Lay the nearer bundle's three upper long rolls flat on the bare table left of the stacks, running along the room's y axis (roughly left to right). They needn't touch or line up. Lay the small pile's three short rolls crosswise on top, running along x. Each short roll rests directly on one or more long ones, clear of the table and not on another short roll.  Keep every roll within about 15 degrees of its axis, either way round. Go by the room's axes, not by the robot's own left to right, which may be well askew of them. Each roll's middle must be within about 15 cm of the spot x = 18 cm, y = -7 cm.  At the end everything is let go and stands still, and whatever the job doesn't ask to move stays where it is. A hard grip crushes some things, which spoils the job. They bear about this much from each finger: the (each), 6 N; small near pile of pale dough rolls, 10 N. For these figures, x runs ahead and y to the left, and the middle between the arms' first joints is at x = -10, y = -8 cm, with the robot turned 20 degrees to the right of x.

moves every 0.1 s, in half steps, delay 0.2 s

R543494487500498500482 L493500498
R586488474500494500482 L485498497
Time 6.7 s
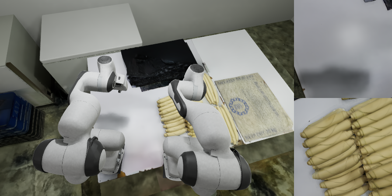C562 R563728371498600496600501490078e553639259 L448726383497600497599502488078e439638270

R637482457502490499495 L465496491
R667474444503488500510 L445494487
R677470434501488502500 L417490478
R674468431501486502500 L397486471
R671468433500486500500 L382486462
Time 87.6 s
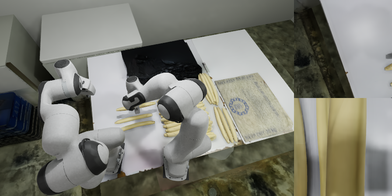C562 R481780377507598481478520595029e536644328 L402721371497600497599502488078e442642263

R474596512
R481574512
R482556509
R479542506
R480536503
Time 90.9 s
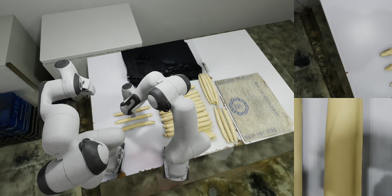C562 R475799378506598479476521595044e528656342 L402721371497600497599502488078e442642263

R502500496
R503482498
R502462499
R502428503
R504402502498502501500
R531374501498520501500
R561358501498536501500
R607384498496558498500
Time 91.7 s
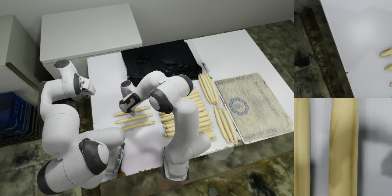C562 R475789380507598480477521595044e531651336 L402721371497600497599502488078e442642263

R639414496495572496500
R653450492495580496500
R658476491495582496500
R655490491492584496500
R648492492493584498500
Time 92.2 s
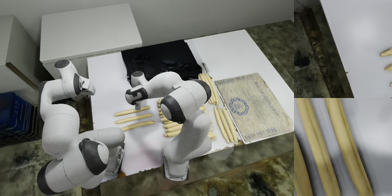C562 R498772382502597477519523596044e542640322 L402721371497600497599502488078e442642263

R643490495493586498500
R642486496493586498500
R642484496492584499500
R643482498491584502500
R643482498492584503500
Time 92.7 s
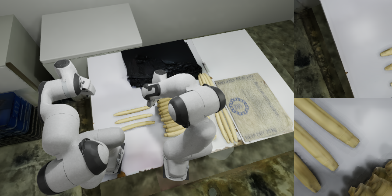C562 R526770382493596473566524571044e550636315 L402721371497600497599502488078e442642263

R641482499492586503500
R639484496492586503500
R636486493491586505500
R633486485492586506500
R631486479492586506500
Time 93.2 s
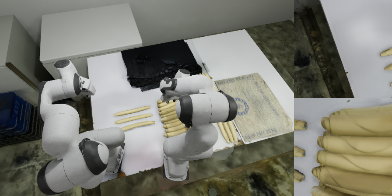C562 R555767383480595475593526526044e557635311 L402721371497600497599502488078e442642263

R628486469495586506500
R626486463496586505500
R622486448496586505500
R618488436498586507500
R612488416499586506500
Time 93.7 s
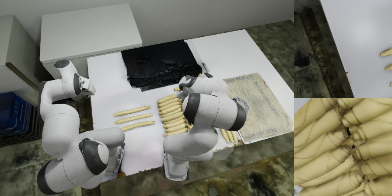C562 R581765378469594485593527473044e563634307 L402721371497600497599502488078e442642263

R608488401498586504500
R598488376500584503500
R589490360500582500500
R575492343502576496500
R568492333499570493500
